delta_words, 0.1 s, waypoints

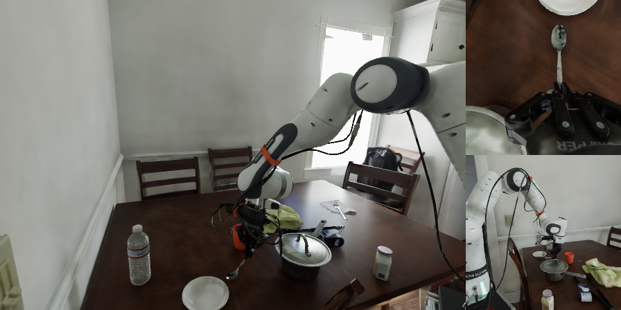R 71 519 724, -12 97 -21, -79 3 61, 12. Camera 581, 1 22 98, 100 -3 0

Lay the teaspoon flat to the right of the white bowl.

R left 6 down 20 away 2 tipaway 1 cw 1 tipleft 1 close 12
